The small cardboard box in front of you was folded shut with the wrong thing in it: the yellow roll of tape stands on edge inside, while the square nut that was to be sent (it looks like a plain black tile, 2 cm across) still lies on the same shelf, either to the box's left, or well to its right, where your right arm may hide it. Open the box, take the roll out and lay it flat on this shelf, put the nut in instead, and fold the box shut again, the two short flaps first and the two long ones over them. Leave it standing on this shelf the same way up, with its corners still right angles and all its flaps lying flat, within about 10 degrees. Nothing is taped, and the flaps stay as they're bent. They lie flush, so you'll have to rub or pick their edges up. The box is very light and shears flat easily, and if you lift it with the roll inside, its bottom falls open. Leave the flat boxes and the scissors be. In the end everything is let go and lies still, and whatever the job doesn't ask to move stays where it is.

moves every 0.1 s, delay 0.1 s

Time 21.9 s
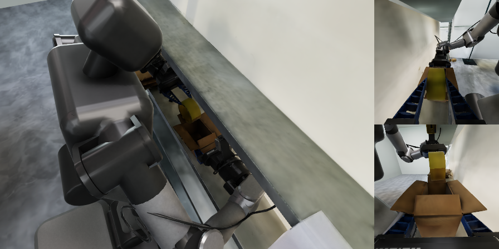C550 R512689385448514584585500553082e502657285 L495660410561519423421504439045e390650453

L479501534510496490490
L485508526515498487490
L490512519519500485490
L494516513522501483490
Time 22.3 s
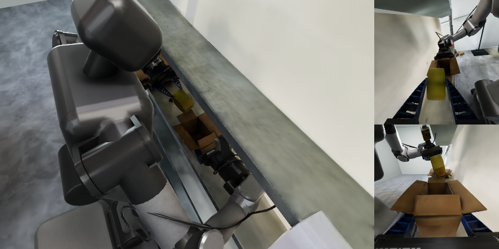C550 R512689385448514584585500553082e502657285 L487663422566523429425529440045e381648447

L496518511524502482490
L496518509524502482490
L497517509525502481490
L497521508525502481490
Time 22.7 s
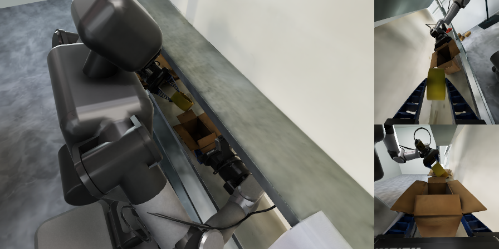C550 R512689385448514584585500553082e502657285 L485671427571530436437567461045e378652440

L497524508524503482490
L498531508524504483490e497506482
L499535508524504483490e499506484
L498535506521504486490
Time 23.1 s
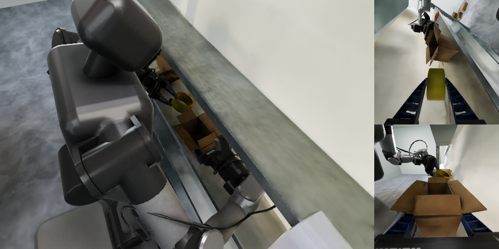C550 R512689385448514584585500553082e502657285 L484683430575533443457590496045e377655431

L499533505518503488490
L500524503510502493490
L502516501504501497490
L503507502
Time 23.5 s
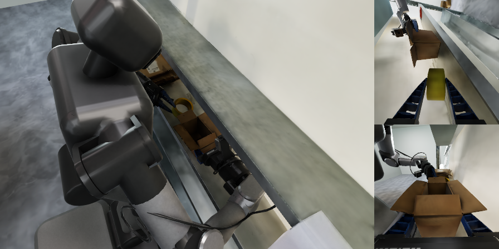C550 R512689385448514584585500553082e502657285 L482696431577535447470594518045e378658426

L502503501
L502500501e498497504
L502499500e498497504
hold
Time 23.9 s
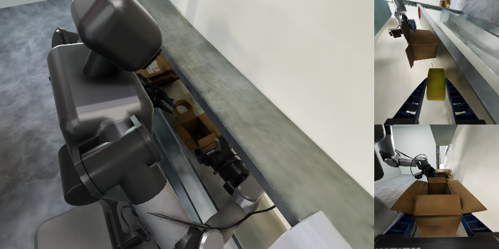C550 R512689385448514584585500553082e502657285 L483698431578535447471594519045e378659426

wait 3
L501499501
L501500501
L500501501500499499514
L500502501500500499510
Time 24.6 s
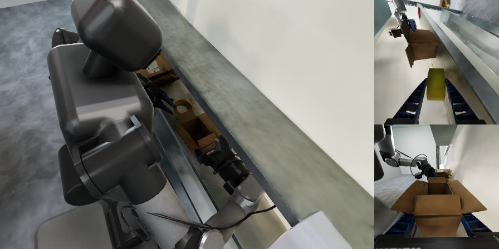C550 R512689385448514584585500553082e502657285 L483698432578535448471594520046e378658426

L498502502499500500516
L497501502499500500510
L493500505500500500507
L490499508e493492506
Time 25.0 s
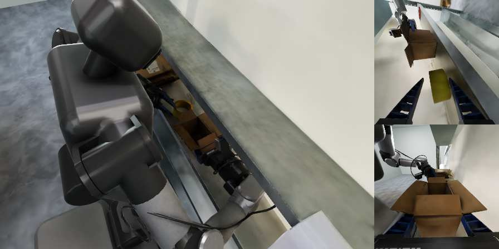C550 R512689385448514584585500553082e502657285 L482699432578534447472594519063e378658426

L485495512e489488508
L481492513
L483492511
L488493509
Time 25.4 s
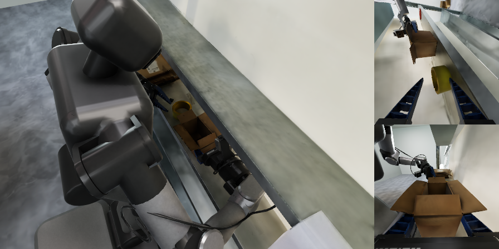C550 R512689385448514584585500553082e502657285 L476696436578534447472594519064e375655429

L494496505
L498499502e496495504
Le497496503
hold
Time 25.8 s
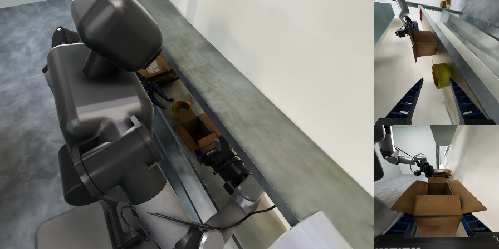C550 R512689385448514584585500553082e502657285 L474695438578534448472594519064e373653429

hold
hold
L500500502496496501500
L500501504493492502500
L500502508486485505500
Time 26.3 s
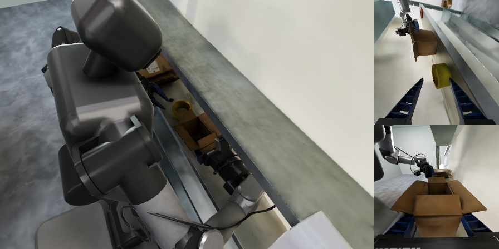C550 R512689385448514584585500553082e502657285 L474695438579533449470594515064e372652429

L500502511480480507500
L500502511478479507495
L500502511478479507495
L500503511479478508494
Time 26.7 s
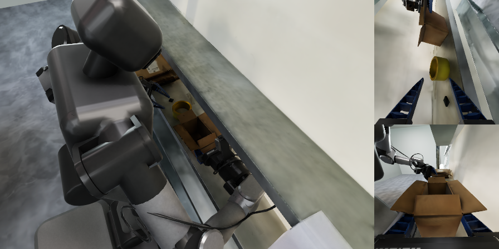C550 R512689385448514584585500553082e502657285 L474696443589529464462590478061e369652422

L499503511479478508500
L499503510478479507495
L499503510478479507500
L499503509479479508495
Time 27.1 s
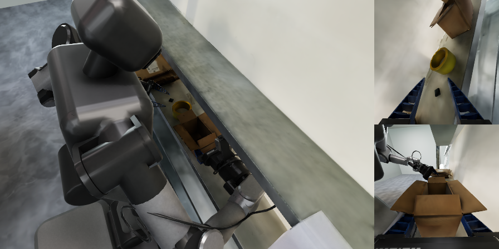C550 R512689385448514584585500553082e502657285 L474697448594530482465574443056e366649416

L499504509479479508500
L499504509479479508495
L499503509479479508500
L499503508479480508500e489467538
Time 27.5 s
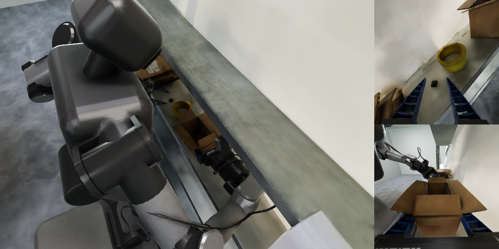C550 R512689385448514584585500553082e502657285 L474698453592538502482546413050e361643415

L499503507479481508500e496487517
L500503509478478508495e507518477
L500502514475473509495
L499501519478474508500e520539459
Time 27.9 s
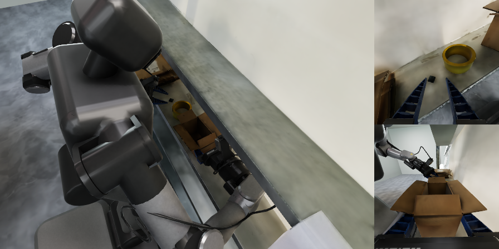C550 R512689385448514584585500553082e502657285 L474700454586550511502518402046e360639420

L498501521482476507500e520532471
L499499514491486504500e512518486
L502496505
hold
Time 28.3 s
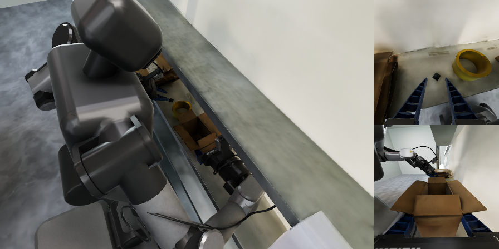C550 R512689385448514584585500553082e502657285 L473701459578560519524499403045e365648411

hold
hold
L502501500500504502500
L504504501500509504500
L508508503500516508500
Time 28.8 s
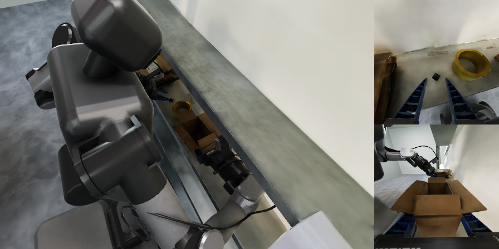C550 R512689385448514584585500553082e502657285 L474701459578561516520499402045e366648415

L511511503500521512500
L511509504501518509495
L508508503500512506495
L503510500499505503495
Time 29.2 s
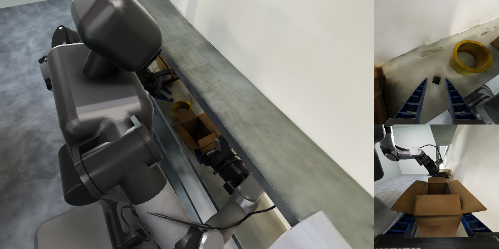C550 R512689385448514584585500553082e502657285 L477704460571570499498501400043e369646434

L503508500
L501507499
L501505500
L501503500
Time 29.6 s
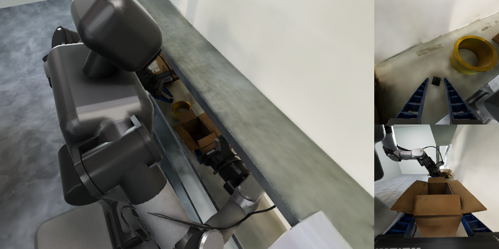C550 R512689385448514584585500553082e502657285 L478708460569572495493500400038e371647437

hold
hold
hold
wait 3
L500500500500501500469
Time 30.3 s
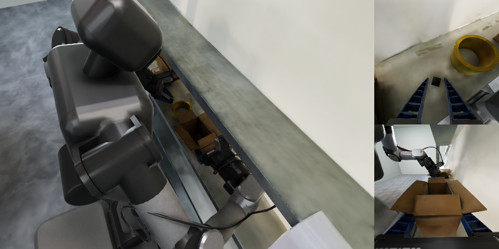C550 R512689385448514584585500553082e502657285 L478709460569572495493500400038e372647437

L500500500500501500469
L500500500500500501483
L500500500500500500487
L499500500500501500487
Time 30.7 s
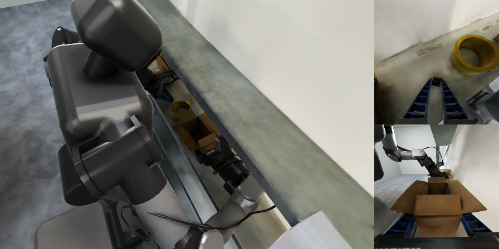C550 R512689385448514584585500553082e502657285 L478709460569572495494500400021e372647437

L499500500500500500487
hold
hold
hold
